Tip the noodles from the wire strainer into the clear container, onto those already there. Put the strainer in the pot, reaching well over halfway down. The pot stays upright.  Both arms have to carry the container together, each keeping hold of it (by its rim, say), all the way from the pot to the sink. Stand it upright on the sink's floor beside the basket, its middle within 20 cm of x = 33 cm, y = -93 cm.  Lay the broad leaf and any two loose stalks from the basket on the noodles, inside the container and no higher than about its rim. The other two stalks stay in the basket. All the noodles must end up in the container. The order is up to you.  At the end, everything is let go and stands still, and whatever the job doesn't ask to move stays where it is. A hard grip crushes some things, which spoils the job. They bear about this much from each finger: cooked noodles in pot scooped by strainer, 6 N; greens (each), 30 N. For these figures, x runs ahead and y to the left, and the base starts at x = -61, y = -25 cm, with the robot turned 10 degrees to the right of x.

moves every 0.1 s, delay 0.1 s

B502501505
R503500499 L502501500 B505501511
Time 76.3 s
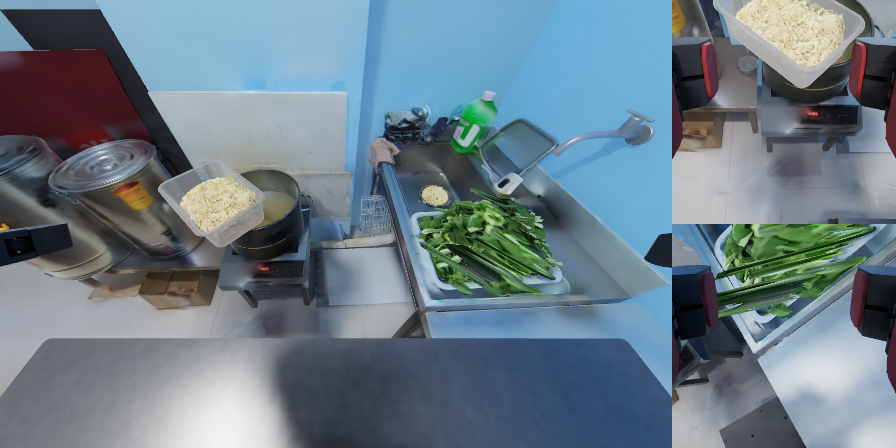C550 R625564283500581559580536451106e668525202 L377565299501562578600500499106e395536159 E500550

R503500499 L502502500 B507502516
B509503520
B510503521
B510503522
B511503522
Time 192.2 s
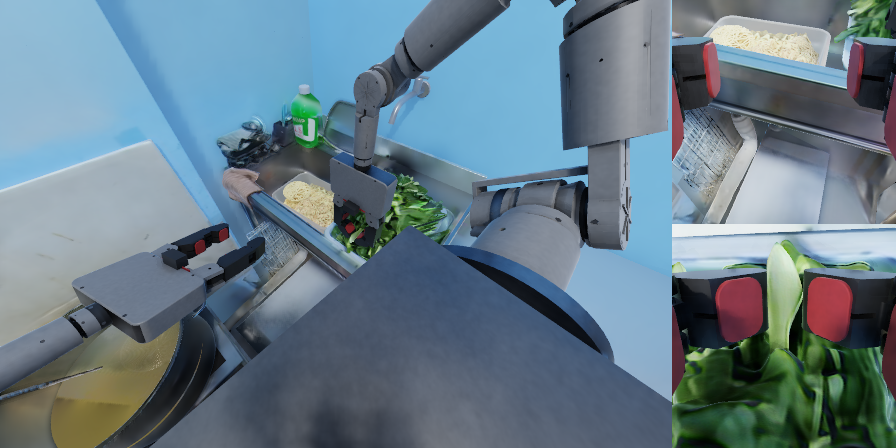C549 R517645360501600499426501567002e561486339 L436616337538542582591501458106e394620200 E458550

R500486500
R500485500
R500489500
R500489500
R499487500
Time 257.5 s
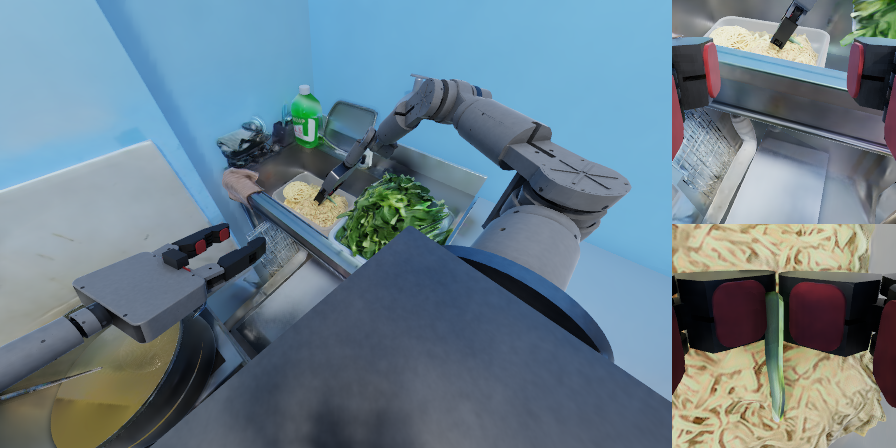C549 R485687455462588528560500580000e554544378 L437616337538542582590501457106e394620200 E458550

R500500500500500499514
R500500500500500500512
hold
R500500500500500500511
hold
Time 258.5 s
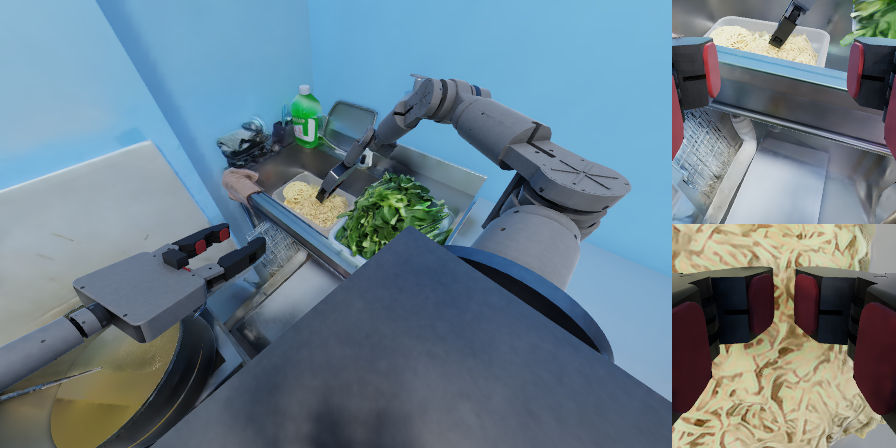C549 R484686455462588528560500580018e554544378 L437616337538542582590501457106e394620200 E458550

hold
hold
hold
hold
hold
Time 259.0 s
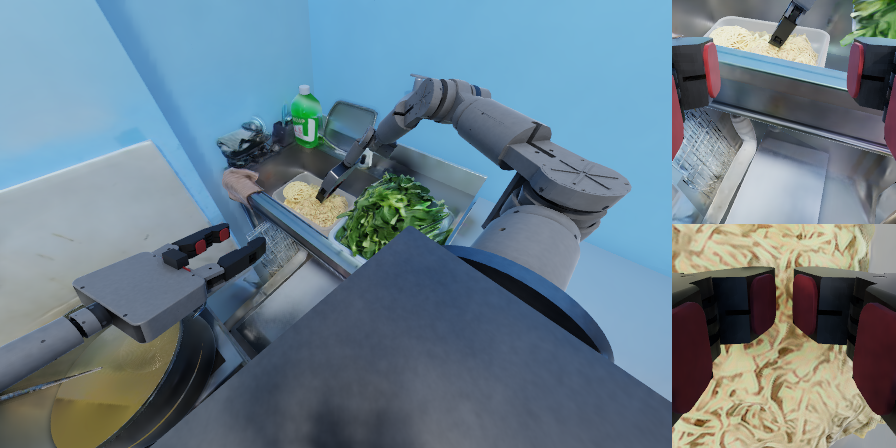C549 R484686455462588528560500580017e554544378 L437616337538542582590501457106e394620200 E458550

R500499500500500500521
R500497500500500500521
R501497500500500500523
R501496500500500500534
R501491499500500500524
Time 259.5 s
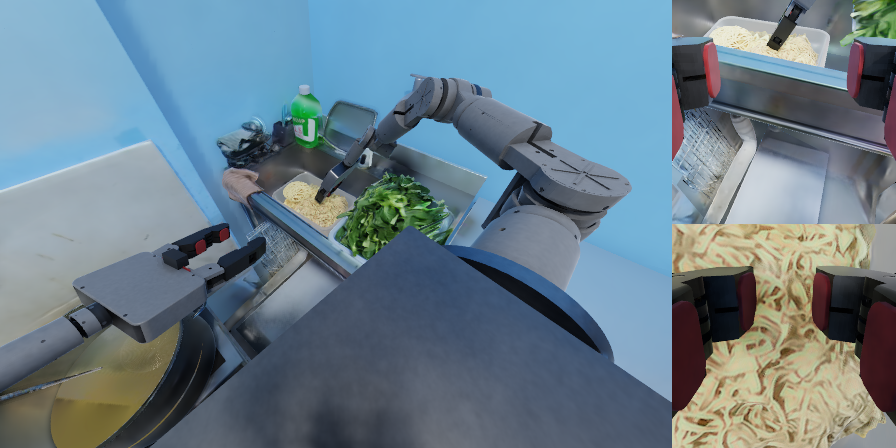C549 R484685455462588528560500580049e554543378 L437616337538542582590501457106e394620200 E458550

R501487499500500500530
R501486499500500500522
R501486500500500500526
R501485500
R501486499500500500506
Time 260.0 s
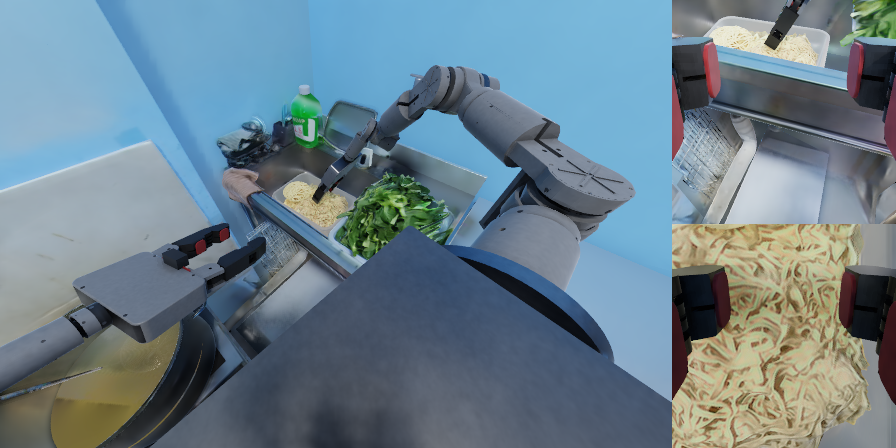C549 R485678454462588528560500580096e555537377 L437616337538542582590501457106e394620200 E458550

R501486499500500500513
R501485499500500500520
R501485500
R501485499
R501488499
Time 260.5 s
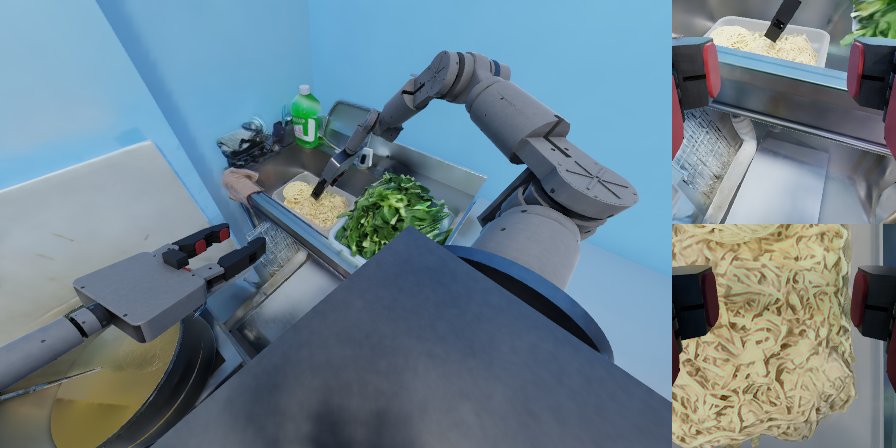C549 R486671454462588528560500580106e556532376 L437616337538542582590501457106e394620200 E458550

R500494500
hold
hold
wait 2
R496496493499498500500e499496498
R484485472498492499500e497485493
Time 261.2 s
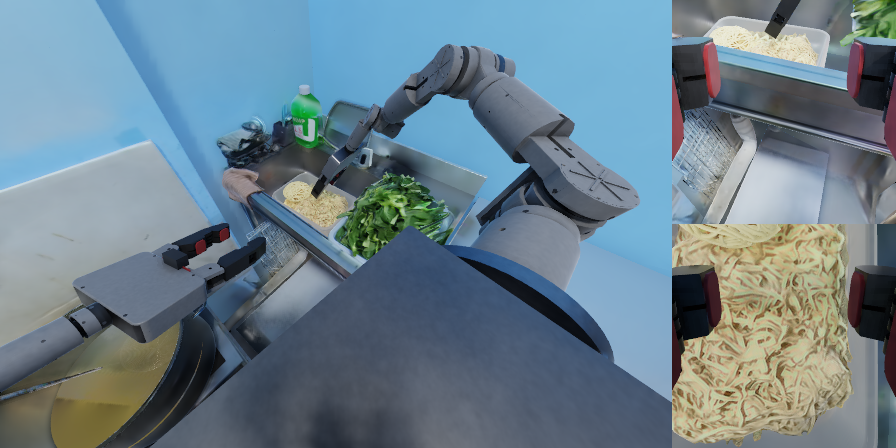C549 R486669454462588528560500580106e556528374 L437616337538542582590501457106e394620200 E458550

R475470447497484497500e495471486
R476458427496477495500e493460478
R491451415496473491500e494453470
R512447410496472487500e497448463
R536449416497475484500e501449457
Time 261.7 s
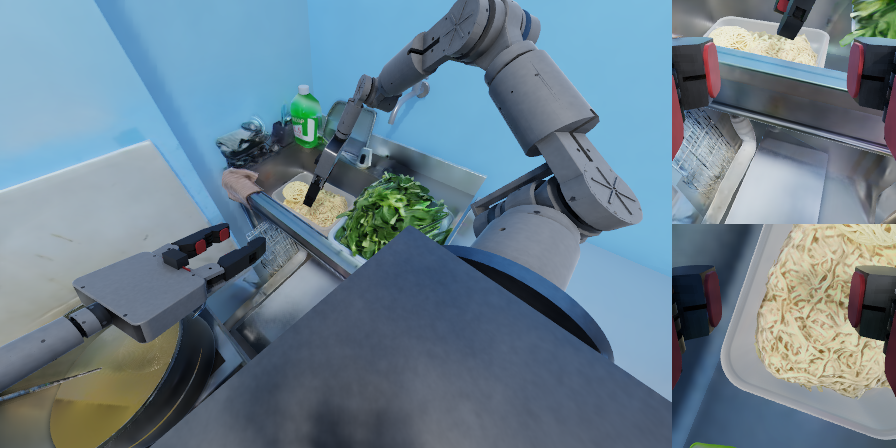C549 R479647414467594505523502597106e554509362 L437616337538542582591501458106e394620200 E458550

R556449430499478483500e506451452
R567455442500482482500e507458452
R569459456501487483500e509466455
R557469470502491486500e508476465
R536482484501495491500e505487479
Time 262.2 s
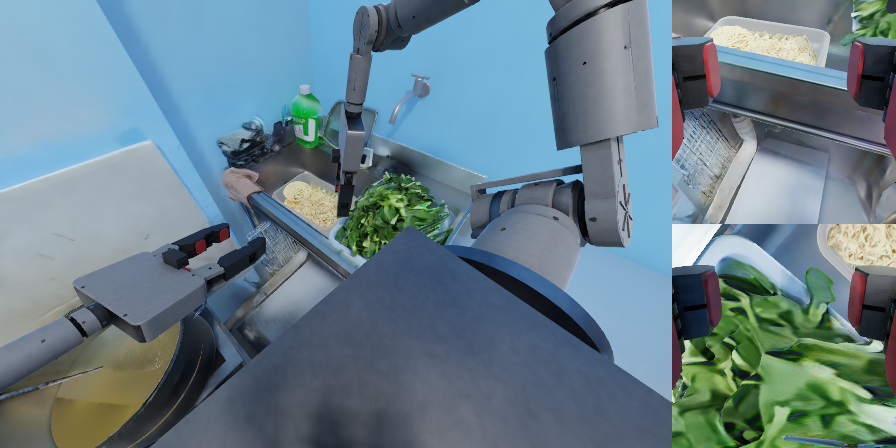C549 R508626386494600498495501600106e557490343 L437616337538542582590501457106e394620200 E458550

R513492496500499497500e502495492
R502498499
hold
hold
hold
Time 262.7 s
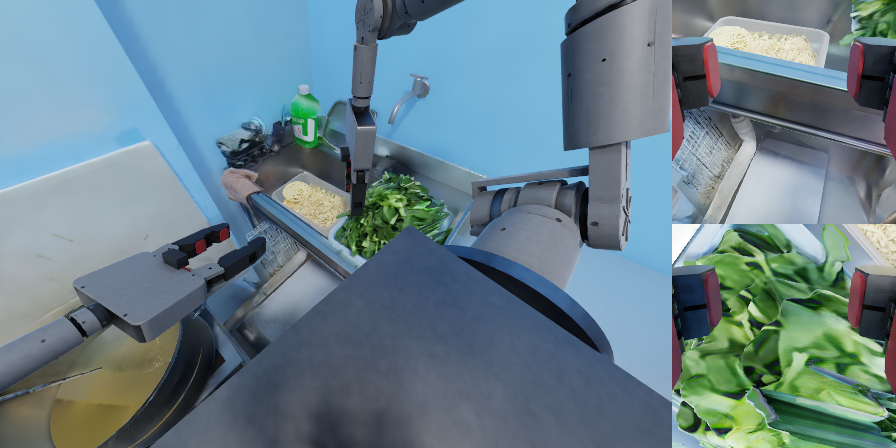C549 R515623384500600499492501600106e557487338 L437616337538542582590501457106e394620200 E458550

R500506500
R500512500
R500513500
R500513500
R500513500
R500514500
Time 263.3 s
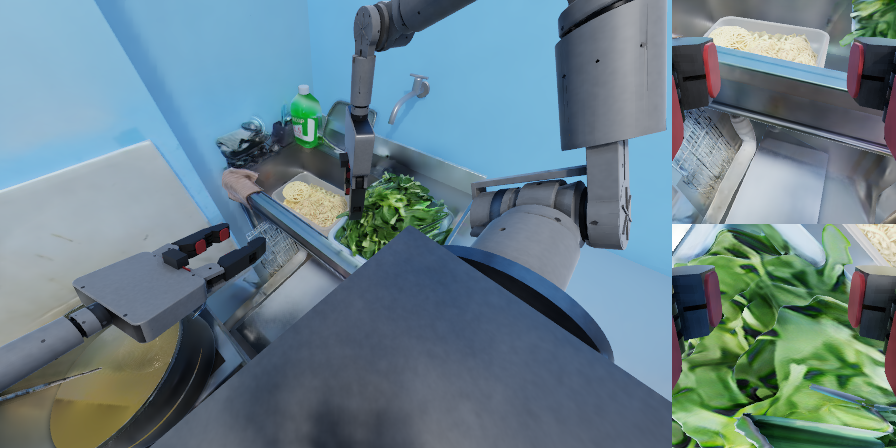C549 R515629384500600499492501600106e556488340 L437616337538542582590501457106e394620200 E458550

R500510500
R500510500
R500513500
R500510500
R500509500
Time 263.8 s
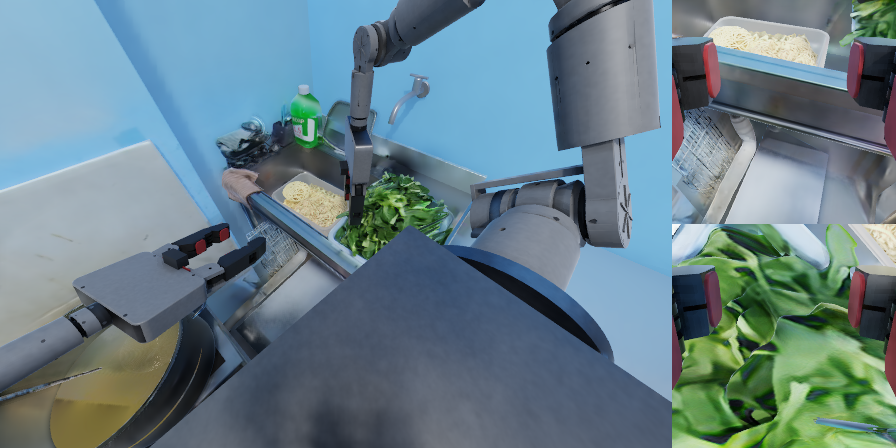C549 R515635384500600499492501600106e555490342 L437616337538542582590501457106e394620200 E458550

R500510500
R500510499
R500509500
R500509500
R500510500
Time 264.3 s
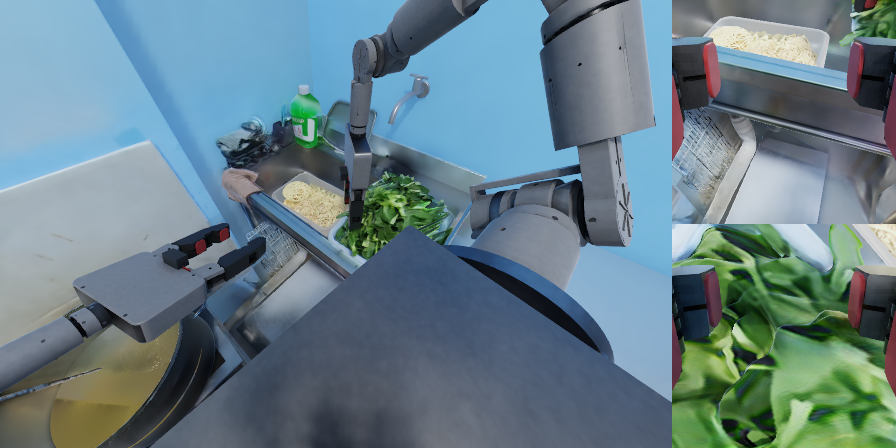C549 R515640384500600499492501600106e554491343 L437616337538542582590501457106e394620200 E458550

R500506500
R500505500
R500506500
R500505500
R500505500
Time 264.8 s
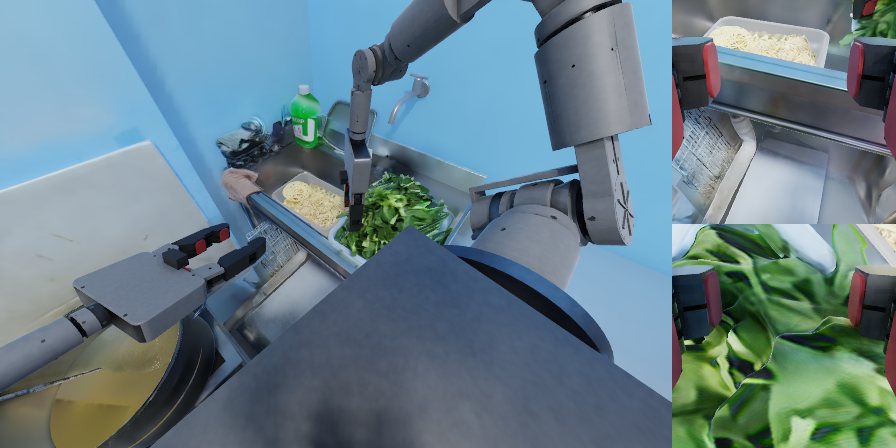C549 R515644384500600499492501600106e553492345 L437616337538542582590501457106e394620200 E458550

R500506500
R500506501
R500504500
R500503500
R500504500
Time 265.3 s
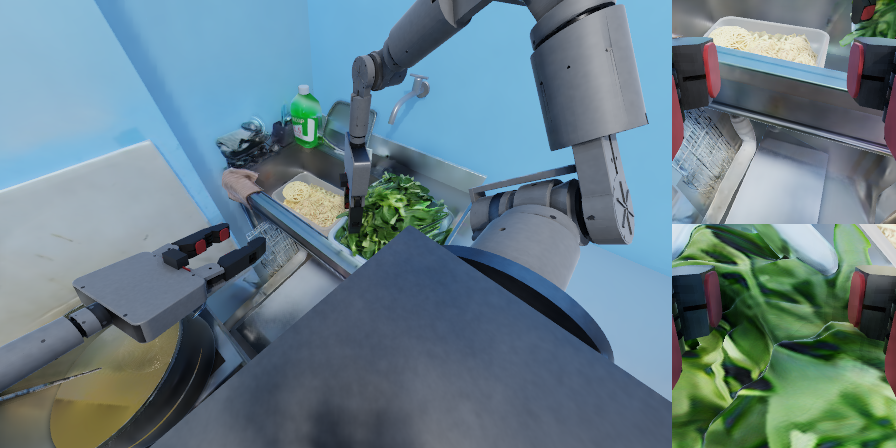C549 R515646384500600499492501600106e553493346 L437616337538542582590501457106e394620200 E458550

R500504500
R500503500
R500502500
R500502500
R500502500
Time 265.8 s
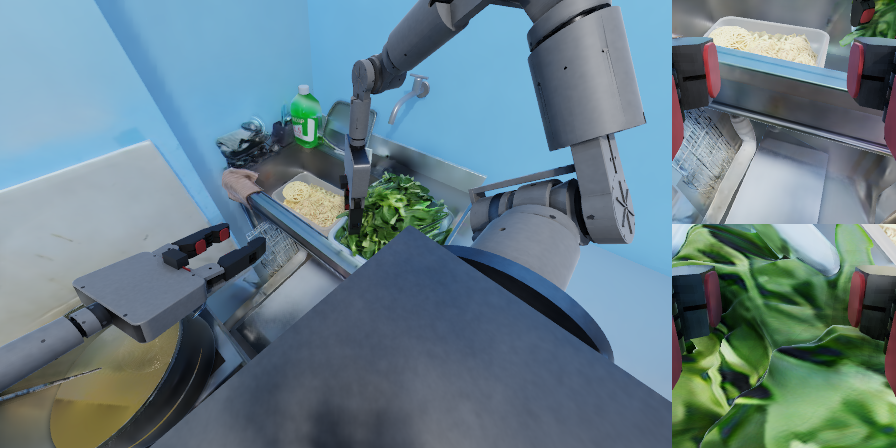C549 R515648384500600500492500600106e552494346 L437616337538542582590501457106e394620200 E458550

R500503500
R500503500
R500502500
R499502500
R499502500
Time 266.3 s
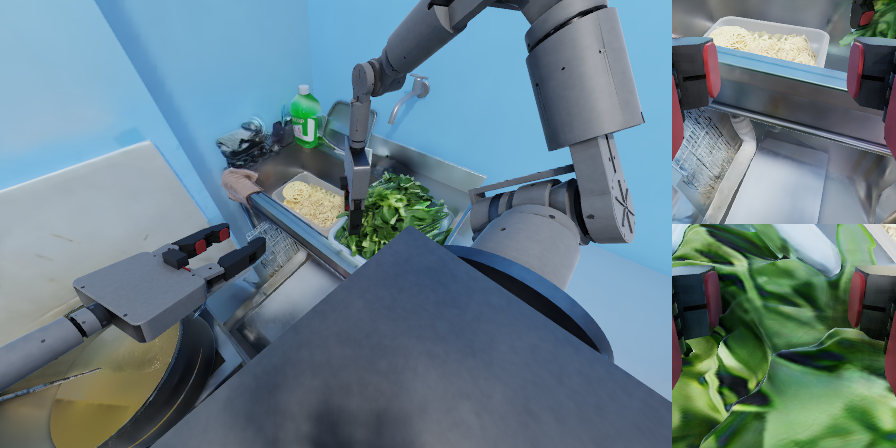C549 R515649384500600499492501600106e552494347 L437616337538542582590501457106e394620200 E458550

R500502500
R500502500
R500502500
R500502500
R500503500
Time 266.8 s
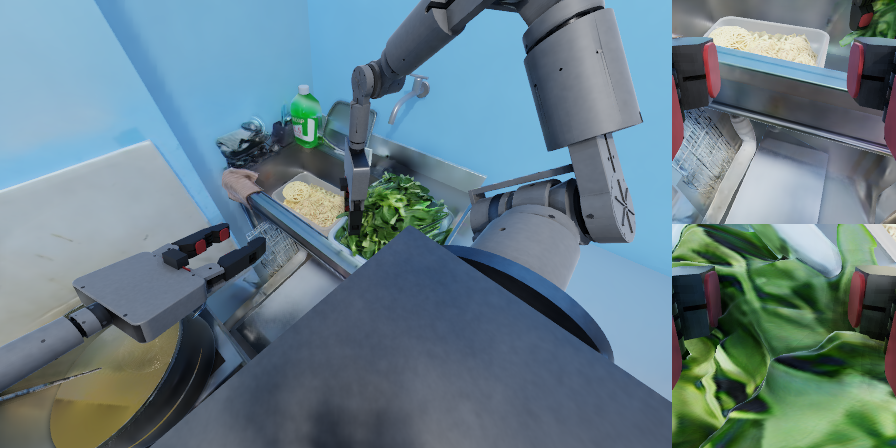C549 R515650384500600500492500600106e552495347 L437616337538542582590501457106e394620200 E458550

hold
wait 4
R500502500
R500504500
R500505500
R500504500500500500491
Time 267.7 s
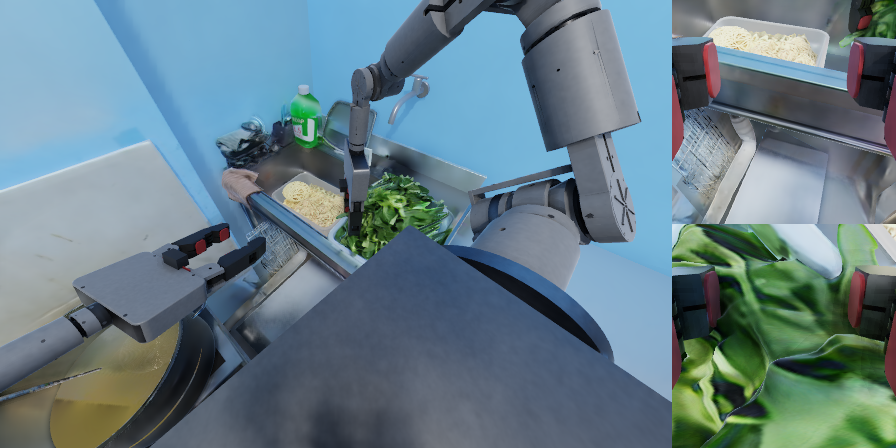C549 R515651384500600500491500600106e551495348 L437616337538542582590501457106e394620200 E458550

R500504500500500500491
R501504498500501500505
R501502498500501500496
R501500500501501500487
R500500498
